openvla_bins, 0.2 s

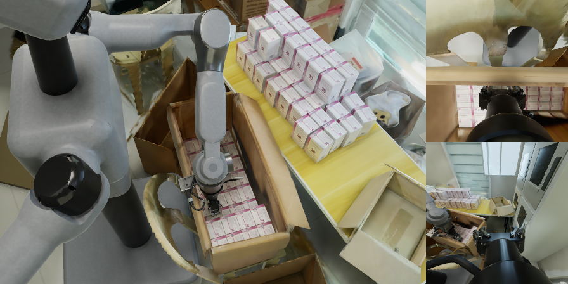R 87 333 792, 67 -10 74, 58 69 -43, 88. L -5 219 1275, 0 52 85, -28 -82 50, 49. Camera 1131, 0 -52 -86

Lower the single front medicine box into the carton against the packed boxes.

128 128 128 128 128 128 255 128 128 128 128 127 127 185
